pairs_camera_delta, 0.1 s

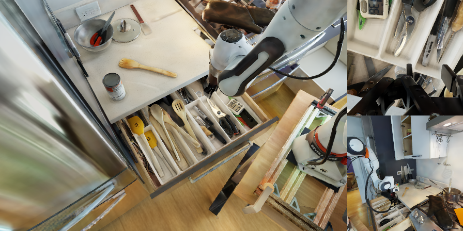R 173 -104 1003, -2 43 90, -64 69 -34, 46. Camera 880, 0 -44 -90

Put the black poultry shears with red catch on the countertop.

position x=+21 y=+19 z=+14 rotation rx=+0.3 ry=+0.7 rz=+3.3 grip=-1
